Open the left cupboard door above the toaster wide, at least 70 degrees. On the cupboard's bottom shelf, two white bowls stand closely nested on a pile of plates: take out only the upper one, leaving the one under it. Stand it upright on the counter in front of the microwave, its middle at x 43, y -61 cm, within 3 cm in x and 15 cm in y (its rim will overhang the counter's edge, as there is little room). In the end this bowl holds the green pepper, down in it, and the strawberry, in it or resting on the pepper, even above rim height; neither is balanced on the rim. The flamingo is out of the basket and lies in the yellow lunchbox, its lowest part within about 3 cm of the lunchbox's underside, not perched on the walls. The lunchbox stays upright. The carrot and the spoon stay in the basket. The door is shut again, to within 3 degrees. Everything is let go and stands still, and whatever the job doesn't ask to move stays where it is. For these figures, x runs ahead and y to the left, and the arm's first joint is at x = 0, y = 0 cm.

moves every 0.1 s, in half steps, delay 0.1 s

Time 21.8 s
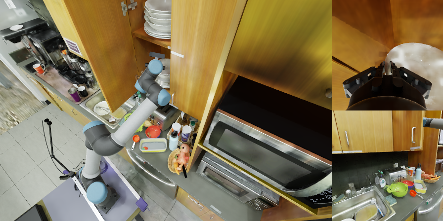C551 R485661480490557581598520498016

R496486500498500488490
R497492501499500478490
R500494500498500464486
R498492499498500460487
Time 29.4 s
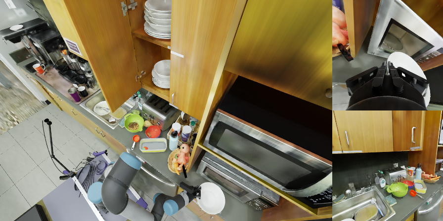C551 R564794315571552547570455445006

R516584518
R507568509
R501544503
R501534503
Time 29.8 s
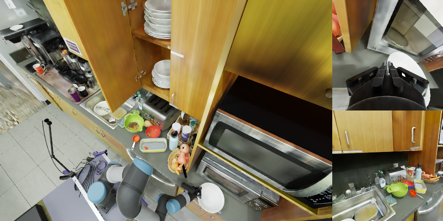C551 R567807318571552547570455445006

R499518502
R499510502
hold
hold
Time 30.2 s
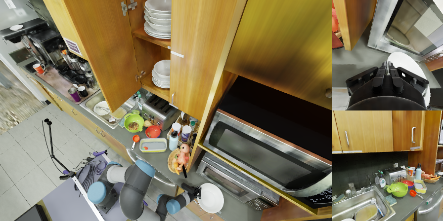C551 R568811318571552547570455445006

R499504502
R499504502
hold
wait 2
R499502502500500500522
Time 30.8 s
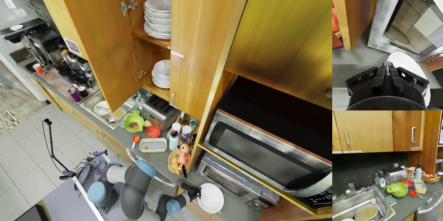C551 R568812318571552547570455445006

R499500502500500500522
R488480493502500501522
R474462484502500501511
R451430481
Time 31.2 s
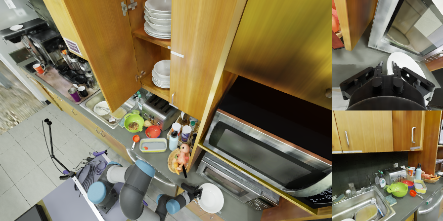C551 R566810317571552547570455445027

R435414483500502500500
R412412512503504503500
R398422539507506505500
R386430566508508506500
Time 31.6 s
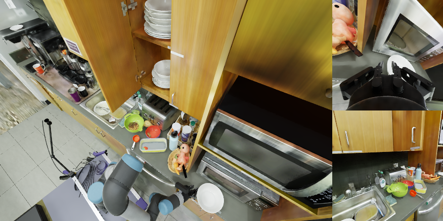C551 R554796317571552547570456443027

R382432571508508506500
R378432576508508506500
R378432576510508507500
R377432577510508507500
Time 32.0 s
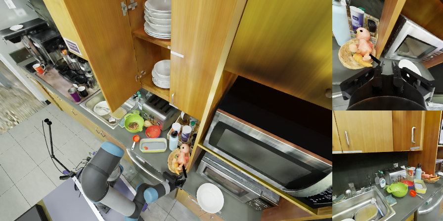C551 R535785328571552546568461438027

R377432577510508507500
R376432579508508506500
R376434579510510507500
R376436579510510507500
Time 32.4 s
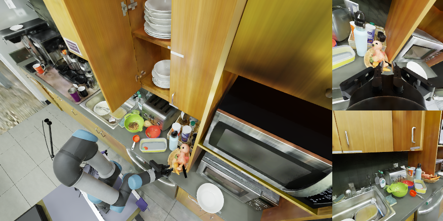C551 R510771344572552546566469432027

R375436577510508507500
R375436577508508506500
R375436577508508506500
R377438577510508507500
